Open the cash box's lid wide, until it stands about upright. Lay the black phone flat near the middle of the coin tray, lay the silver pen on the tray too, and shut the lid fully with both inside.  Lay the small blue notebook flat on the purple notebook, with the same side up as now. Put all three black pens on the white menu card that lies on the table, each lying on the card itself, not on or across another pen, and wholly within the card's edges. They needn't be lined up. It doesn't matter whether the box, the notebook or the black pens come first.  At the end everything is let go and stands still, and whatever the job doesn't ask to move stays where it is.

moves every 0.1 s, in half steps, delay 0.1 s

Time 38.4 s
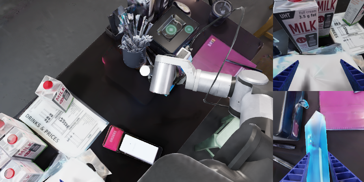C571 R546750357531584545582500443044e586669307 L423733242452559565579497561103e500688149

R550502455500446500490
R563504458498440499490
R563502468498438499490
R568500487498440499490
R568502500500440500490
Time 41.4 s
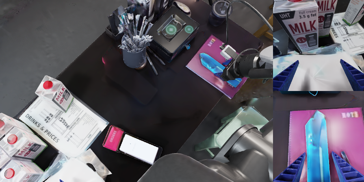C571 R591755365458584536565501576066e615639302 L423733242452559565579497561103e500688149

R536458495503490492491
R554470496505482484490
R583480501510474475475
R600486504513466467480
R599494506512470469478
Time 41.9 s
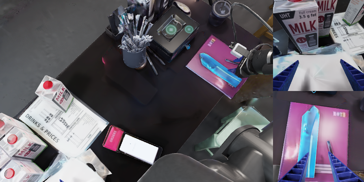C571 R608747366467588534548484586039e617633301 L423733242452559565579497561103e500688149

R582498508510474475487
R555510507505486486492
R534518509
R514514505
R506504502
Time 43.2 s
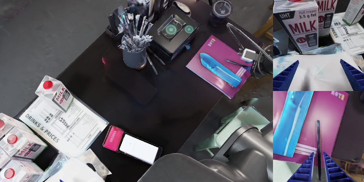C571 R619754369473590534534476591025e615642300 L423733242452559565579497561103e500688149

R497520508
R496510505
R500504503501500498475
R500504500500500500475
R501502498500500500489
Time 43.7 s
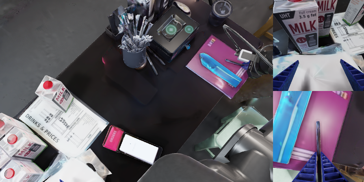C571 R618757370473590534534476591009e613646301 L423733242452559565579497561103e500688149

R501502498500500500492
R501502498500500500492
R500500500500500500492
R500476500
R500452500
R500448503
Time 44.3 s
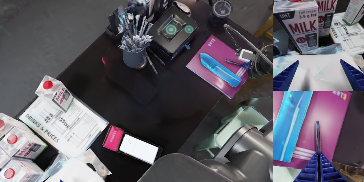C571 R619752370473590535534475591009e614643301 L423733242452559565579497561103e500688149

R498460499
R500478497
R500492500
hold
hold
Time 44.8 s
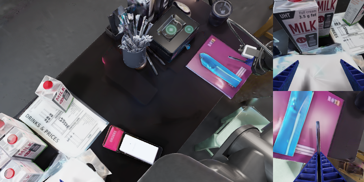C571 R618747369473590534534476591009e616633301 L423733242452559565579497561103e500688149

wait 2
R474496495501498498492
R449492488502496497492
R407488476505492496492
R383486468506488495492
R365486459504486495492
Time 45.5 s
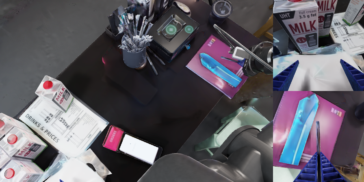C571 R603744367475589538529470591009e614625304 L423733242452559565579497561103e500688149

R363488457504488495492
R363490455502486497492
R363490455500486497492
R365490456498486499492
R360490455496486502492
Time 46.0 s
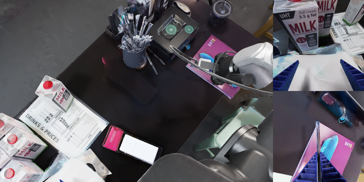C571 R569741357475589537517466593009e605618312 L423733242452559565579497561103e500688149

R360492455495486504492
R362492456495486504492
R363494455495486504492
R363492452495486504492
R364492450496484502492
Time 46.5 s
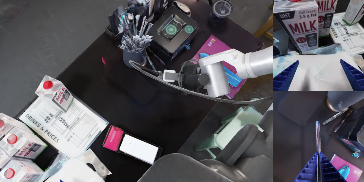C571 R535740345470591529506471596009e600631316 L423733242452559565579497561103e500688149

R365494449496482502492
R368496445494480501492
R370496445494478498492e422588513
R373498442495478496492e408582507
R373498442495478496492
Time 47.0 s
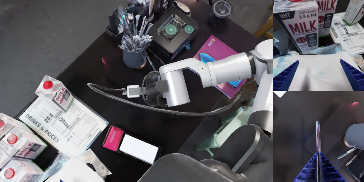C571 R502740330468593519488476596009e582651319 L423733242452559565579497561103e500688149

R377498440494476495492
R377498440494476495492
R376500442495476496492
R377500440496476495492
R381510441494482498492e383528462
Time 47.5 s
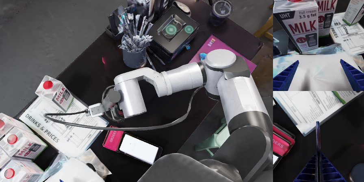C571 R471740314469595506465483592009e553663317 L423733242452559565579497561103e500688149

R384518441492486501492e391526451
R396538442489496504492
R396550442485504509492
R424556454488506509492
R445550467492506507492
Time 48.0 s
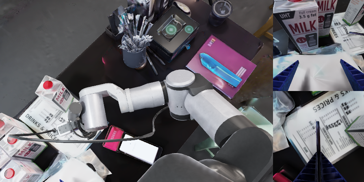C571 R444750297464593495462491592009e531669305 L423733242452559565579497561103e500688149

R473544486
R488538496
R498524506
R500514500
R499506502499500502514
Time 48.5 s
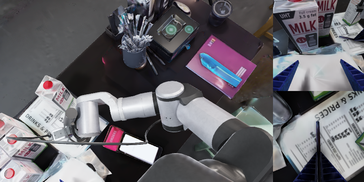C571 R440757296463593494464491593009e526671299 L423733242452559565579497561103e500688149

R500504500499500502511
R502502501500500500508
hold
hold
hold
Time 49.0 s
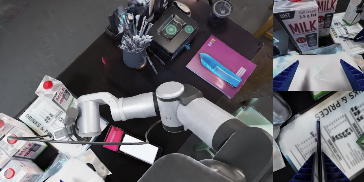C571 R440758295462592494463492593019e527671300 L423733242452559565579497561103e500688149

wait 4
R506476502
R510452503
R525452517504514501500
R539464525509526502500
R565482540514538501500
R580492550519548502500
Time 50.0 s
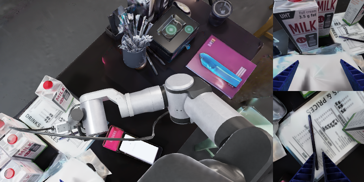C571 R448748303462592508482484597019e535672305 L423733242452559565579497561103e500688149

R593496557520554503500
R593496557522556504500
R596498562518552509506
R599498562515550514506
R607500571514548521506e606526484
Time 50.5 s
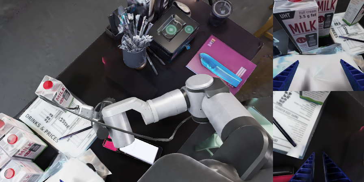C571 R473747321468584543533467589024e554677306 L423733242452559565579497561103e500688149

R606500569514544528500e620522476
R614506571508544532500
R612502574506542535500
R615502577501540534500
R617500578499540534500
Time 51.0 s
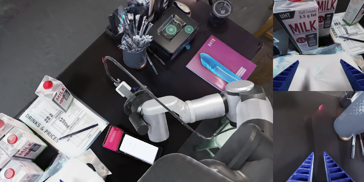C571 R500746341466570563573477565027e582677302 L423733242452559565579497561103e500688149

R612498577495538532500e597470466
R608500573494534531500e584470464
R577510570496526522500
R553524566497520513500
R518526549498510509500
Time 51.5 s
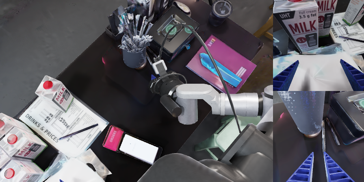C571 R521748360467564569590499544027e599671297 L423733242452559565579497561103e500688149

R503528535
R494516518
R498506503
hold
hold
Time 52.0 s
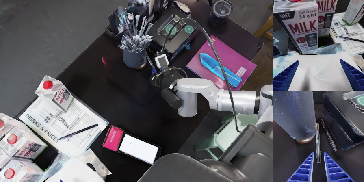C571 R521751364467564570591500542027e597673297 L423733242452559565579497561103e500688149

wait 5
R497516508
R492532517
R492532519
R494528518
R496518512
R499510507
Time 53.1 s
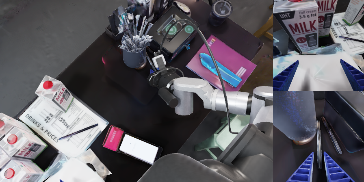C571 R519758367468564569591500542027e593675297 L423733242452559565579497561103e500688149

R499502504500500500473
R499500502500500500473
R502500501500502500487
R502500501500502500492
R502500501500500500492
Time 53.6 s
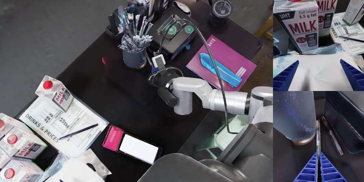C571 R519758368468564570591500542010e593676297 L423733242452559565579497561103e500688149

R502500501500500500492
R509490489
R515480474
R521472463
R525466458
R519472466
